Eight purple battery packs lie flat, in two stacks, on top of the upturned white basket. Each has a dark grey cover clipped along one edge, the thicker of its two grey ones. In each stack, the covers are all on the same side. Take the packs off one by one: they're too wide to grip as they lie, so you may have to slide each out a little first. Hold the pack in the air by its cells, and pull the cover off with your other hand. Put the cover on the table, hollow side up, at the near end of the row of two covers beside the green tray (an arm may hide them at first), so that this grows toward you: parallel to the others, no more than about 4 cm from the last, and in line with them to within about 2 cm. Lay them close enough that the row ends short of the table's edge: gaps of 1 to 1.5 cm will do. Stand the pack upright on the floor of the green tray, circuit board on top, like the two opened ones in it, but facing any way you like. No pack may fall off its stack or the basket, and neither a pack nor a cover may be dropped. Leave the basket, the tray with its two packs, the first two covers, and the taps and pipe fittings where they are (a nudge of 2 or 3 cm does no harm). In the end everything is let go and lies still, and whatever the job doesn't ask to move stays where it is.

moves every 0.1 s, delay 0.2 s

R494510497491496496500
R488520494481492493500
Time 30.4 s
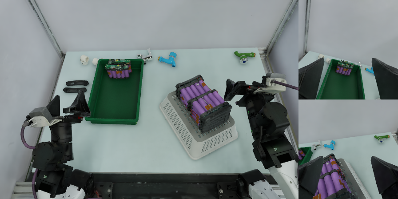C557 R569651363501495600598518500087 L427642349491463593595470497087

R480522490472488489500
R472518486467483486500
R467514483465480485500
R467515480463478484500
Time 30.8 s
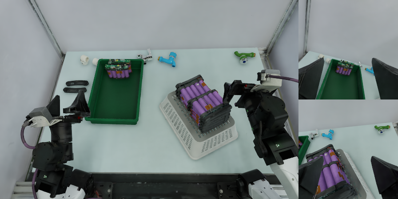C557 R567655363496511599599514502087 L427642349491463593595470497087

R469514480464479484500
R470512479466479485500
R472503485474482488500
R475496492482485491500
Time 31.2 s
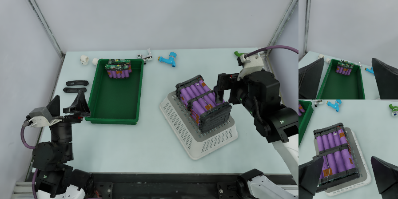C557 R557656362483544588598504518087 L427642349491463593595470497087

R485493492491490495500
R492493492496493498500
R497497491498496499500
R498495493500497500500
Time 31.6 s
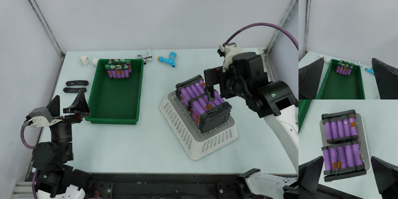C557 R549657362477562575596500529087 L427642349491463593595470497087

R498492496501497500500
R497491497502497501500
R497491498502497501500
R497495499
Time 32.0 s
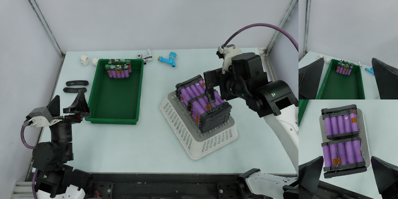C557 R550657360477564573595500530087 L427642349491463593595470497087

R498498499
hold
hold
hold
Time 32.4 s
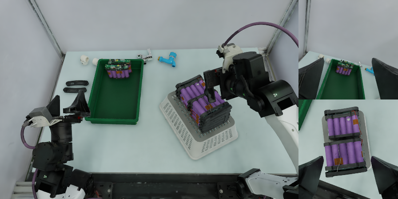C557 R549656360475563573595500533087 L427642349491463593595470497087

hold
R507508500495494497460 L506498496505497508480
R514518500490486495460 L511496492511495516480
R529529508483482492460 L531502490516498527486
R541540516478480489460 L539503486520498534500
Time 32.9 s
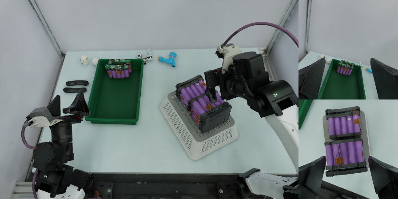C557 R549656360473564572593500536063 L429643349493463593596473496075

R538547519480482490460 L547505485523500538500
R531549518484485492470 L552506486524501540500
R514544509491490496493 L555510489523501541500
R503541504496495498500 L559513490523503542500
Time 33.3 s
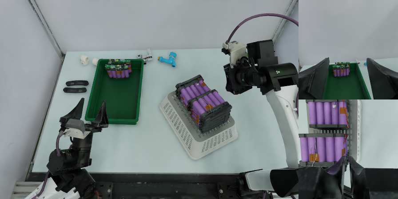C557 R563667367473579555588498547000 L450652347522453585598512482068

R495542499497498500500 L566514487524507543500
R495538499 L568515487524509543500
R490523495501501501500 L569518486524511543500
R486512493501502501500 L570521486523512543500
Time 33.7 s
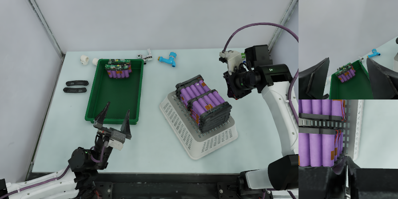C557 R564678366472583548586500551000 L468663346545458579583552480068

R483505492 L570522486522513543500
R483505491499504501500 L572520487522514543500
R484507490498505501500 L573510488522515539500
R484509489497505500500 L574512490521515539500
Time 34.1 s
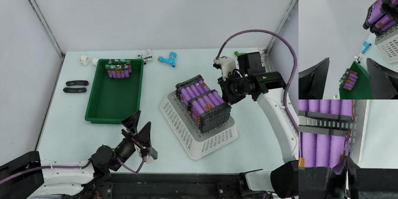C557 R559681364471582549585498553000 L489680344571481567542589480068

R483510488497504501500 L569507496517513530500
R483510487497504501500 L563501502513510521500
R489510490497503501500 L552492509509507510500
R495510493497503500500 L543485512506504502500
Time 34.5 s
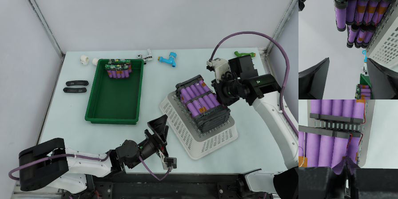C557 R553680362471582550585498553000 L509687343583502556504600491068

R500509497497504500500 L528482508505503498500
R502509498498504500500 L518481504504503496500
R506499496496503499500 L510481501504503496500
R511488494494502499500 L508480501503502495500
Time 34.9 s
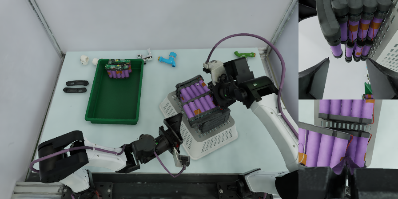C557 R550680360470582549584499554000 L520689346584507554495600494068

R510467487499503502540 L507480501503502495500
R507451482505504505540 L507480502503502495500
R502447469511505509540 L506482501503501496500
R499444458515505512513 L504486501503501497500
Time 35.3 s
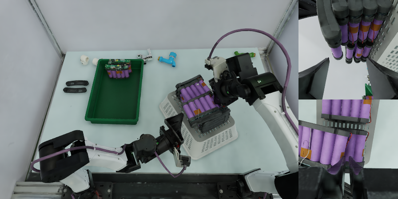C557 R551672359469580552585499553038 L522688345585506552496600495068

R496451458515504512509 L501491501
R494458463513503510500 L499495501
R497479481506503506500 L499496501
R500496495499505502500 L499496501
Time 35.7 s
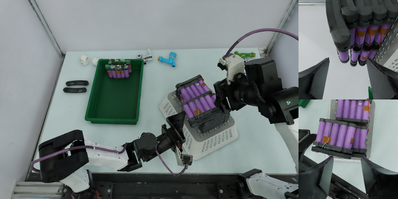C557 R550655348461566565585498553050 L523685346586504552497600497068

R502506503496505500500 L499497500
R502509505495505499500 L499498500
R501507504497504500500
R501505503497503500500
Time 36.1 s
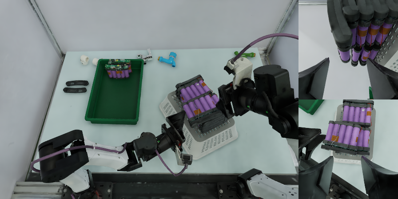C557 R550650343459560568585499552050 L523685346586503552498600497068

R501503502498503500500
R501503501
R501503501
hold
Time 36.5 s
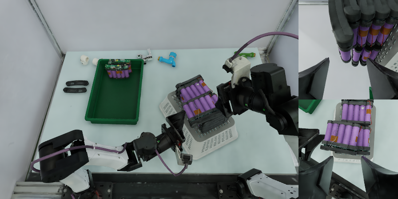C557 R550651344461562568586500550050 L523684346586502552499600498068

hold
hold
L502499500498510500500
L504498501497520499500
L508497508498518499500
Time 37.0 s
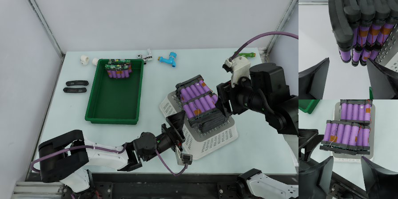C557 R550652345462563568587500549050 L523684346586502551499600498068

L513502510497513500500
L523507504497508502500
L529509505496505502500
L522513503496503503500
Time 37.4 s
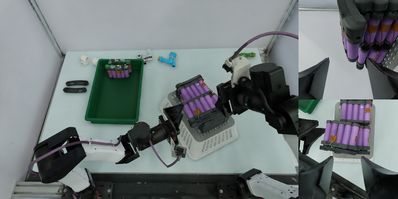C557 R550652345462563568587500549050 L524680351591499541502600499068

L514515500496502504500
L508515497496502504500
L507514497496502503500
L507514497496501503500
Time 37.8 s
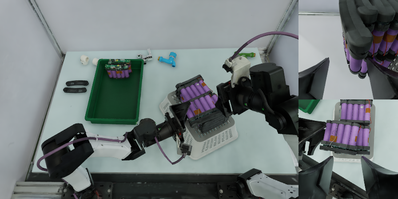C557 R550652345462563568587500549050 L527680353592498540502600499068

L506514497496501503500
L505513498496501503500
L504509499497501502500
L503504499
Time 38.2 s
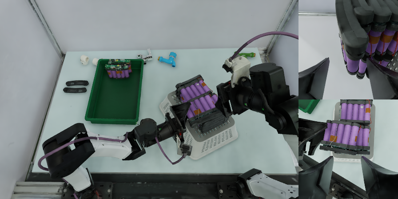C557 R550652345462563568587500549050 L528682353592500540501600498068

L502501498
L501500498
L501499498
hold
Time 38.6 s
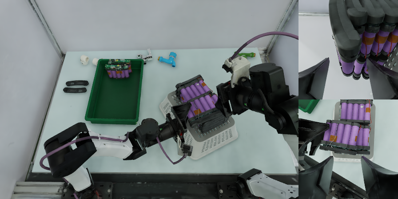C557 R550652345462563567587500549050 L529684353592503540499600495068

hold
hold
L500500500500500500460
L500500500500500500460
L499501500500500500460
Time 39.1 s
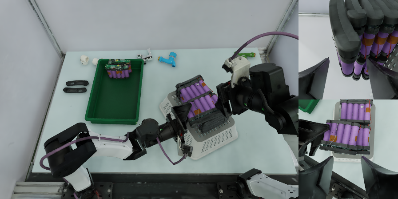C557 R550652345462563567587500549050 L529684352592503539499600495057

L499501500500500500470
L497494499500500499474
L495487498500500499477
R494494504496507506522 L492477497500500498477
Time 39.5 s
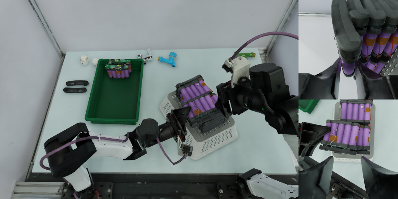C557 R550652345462563567587500549050 L529683352592501539500600496023

R488489509491515512522 L489467496501500497477
R477478517486525521517 L483458493501501496490
R468466524483532527500 L477449490502501495490
R461465531481536531500 L466448499496502495490
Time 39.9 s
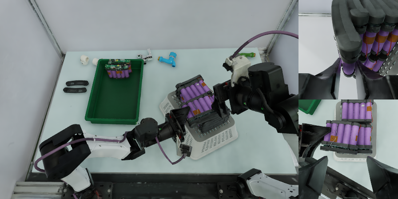C557 R548651345462564567589506544072 L527682351592505539497600493023

R459466534480538534500 L456448508490503496490
R458476537480539535500 L456456533484501496479
R456479539481539536500 L461460555481499496479
R457491541482538535500 L469464568481496496479
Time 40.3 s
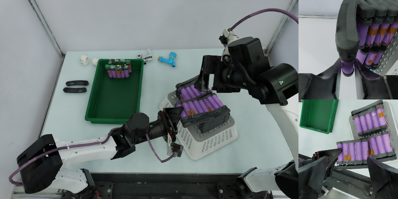C557 R535642356465566566593535514072 L519676350593513534492598483021

R458499543482536535500 L476468567482498496490
R471511535485529527500 L484466556489499495490
R481512529490523521500 L488461548496500494490
R490505519496515514500 L494460529502501493490
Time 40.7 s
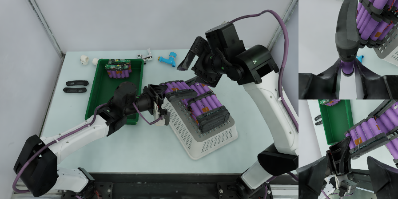C557 R523643367467570564577559475072 L507673372588525539493591459021

R495500513499509509500 L499459514507503492490
R497492510502506506500 L502460503510503492490
R498490509503504505500 L503461500511504492490
R499492507503503503500 L502459503512503492490
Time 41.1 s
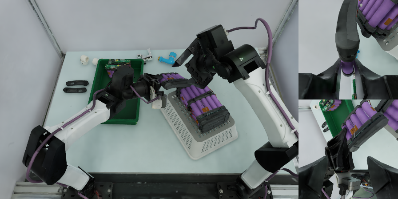C557 R519647371468572562565564459072 L504673382587530539493586449021

R500492507504502503500 L502458503512502492490
R500493506503502502500 L502459504512502492490
R500494505503501501500 L500463505512501493490
R501497502 L499469504510500494490
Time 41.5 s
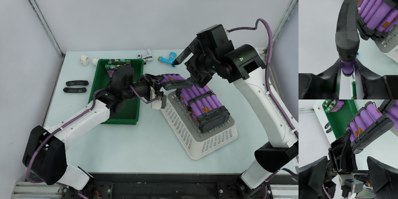C557 R519646372468570563563566459072 L505672381588529537493586449021

R501498501 L498476503508499495490
R501498500 L499482501506499497490
L500488501505500498490
L500496501
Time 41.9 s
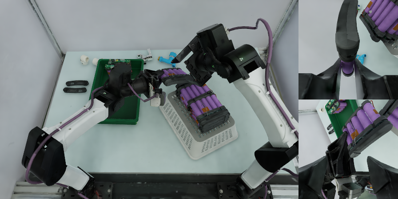C557 R519645373468569565562567459072 L505664382590522538497589455021

L500502501
L500505501
L500506501
L500506501
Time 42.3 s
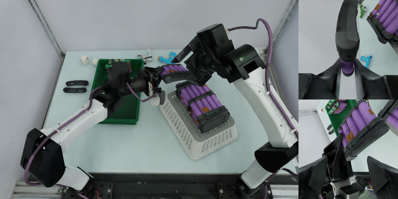C557 R519645373468569565562567459072 L505662382590519538499591458021

L500506501
L500506501
L500506501
L500506501
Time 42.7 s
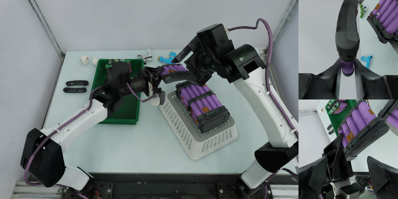C557 R519645373468569565562567459072 L505662382590519538498591459021

L500506500
L500506500
L500506500
L500506500
L500505500
L500505500
L500505500
R492495499502497513500 L500505500
R483488498505493525500 L500505501
R480490492505490538500 L500505501
R479488490506488547500 L500504501
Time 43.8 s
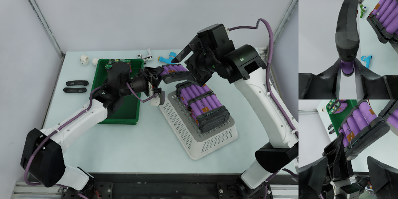C557 R519645373465568565561569461072 L505662382590519538498591459021

R480493489505487550500 L500503501
R480495487504487550500 L500503500
R483499489503488543500 L499502500
R486502490501490536500
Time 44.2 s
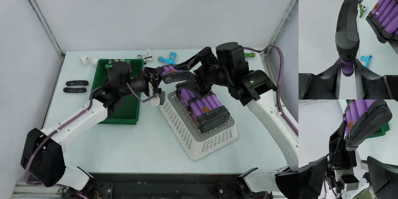C557 R518649367441550563535586464072 L505662382590520538498591458021

R488503501501494524500
R489506510500496513500
R489505516500497507500
R489509520499498504500
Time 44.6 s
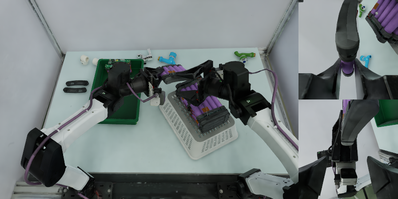C557 R516654365426532559511593464072 L505663382590520538498591458021

R489513521498498503500
R489511521499498503500
R491506515499498503500
R494503509499498503500
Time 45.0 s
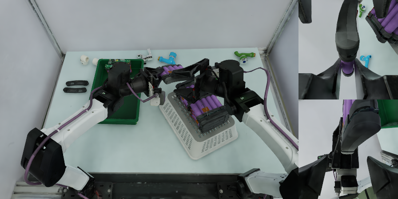C557 R514657369425531559510593463072 L505663382590520538498591458021

R496498505500498503500
R496496503500498503500
R496496504500498503476
R496496503500498503476
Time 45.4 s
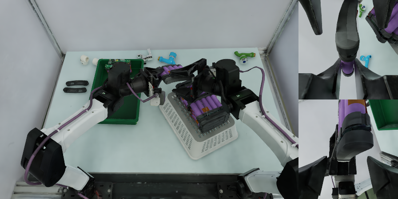C557 R513659372425532558510592462072 L505663382590520538498591458021

R497498503500499503482
R496499503500498503500
R497499503500499503500
R498501503
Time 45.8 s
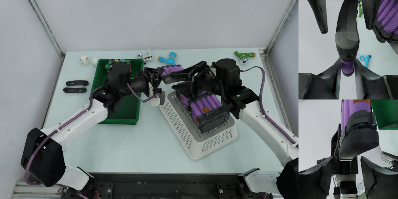C557 R512658372425531558510592463049 L505663382590520538498591458021

R499500502
R500500500500500501460
R501502500499500500460
R501503500499500499462
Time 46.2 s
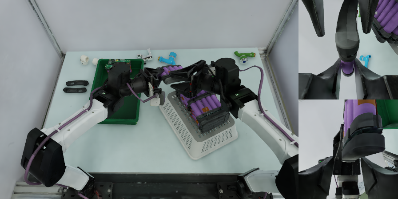C557 R511657373424529557507593463039 L505663382590520538498591458021

R501501500501500499475 L501502498
R501501500501500499475 L501502498
R501501500501500499475 L501502499
R503500496 L500503501499499501490
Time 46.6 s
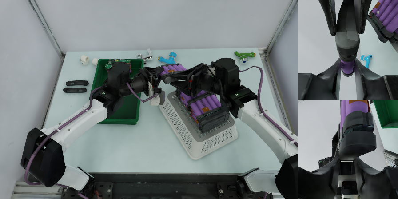C557 R511658372423530557507592461026 L505662383590519539498591459021

R505499491 L498504504
R508497484 L496506509499497501490
R511495477500500498490 L494508513498495502490
R514492470 L491510519498493503490
R516490466 L487513526498490504490
R517488462499499498490 L483516535498487505490
R517489462 L481517539498486505490
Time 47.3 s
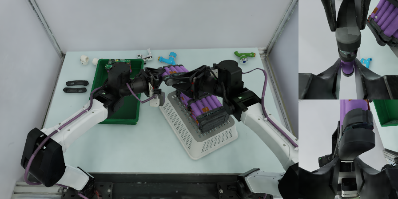C557 R513656368424530557507592461026 L506662381591519536498591459021

R515499463495499498490 L486509534500489504490
R513506464492499497490 L491498529503492502490
R514507464491499497490 L493490528506493501490
R514506463492500497490 L492486530507493501490
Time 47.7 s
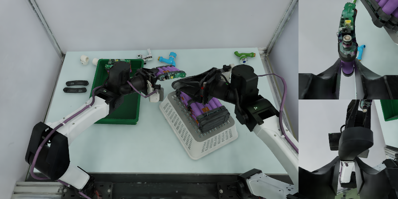C557 R518648358423525559506594467026 L500672390584528546497588452021

R514503465494499497490 L493485530506493500490
R513499466496499498490 L493486530506493500490
R503499481508496497490 L488491526497495494490
R494497494520493497490 L482495522489497489490
